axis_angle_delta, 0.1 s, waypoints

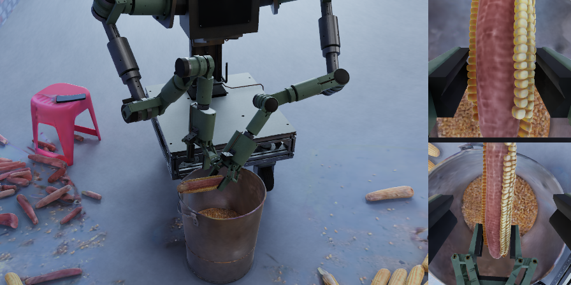R 539 -220 488, 10 -13 -99, -92 -40 -4, 69. L 526 -156 376, 26 -67 -69, -92 -38 2, 46. Base. Camera 1708 -515 1392, -79 24 -56, 29 96 0

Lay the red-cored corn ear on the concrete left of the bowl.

right position: 1.1 -1.0 3.7; rotation: -0.23 -0.97 0.03 7.9; gripper: 7.0
left position: -0.9 6.3 4.1; rotation: 0.94 0.29 0.20 3.6; gripper: 0.0
base: 0.0 0.0 0.1
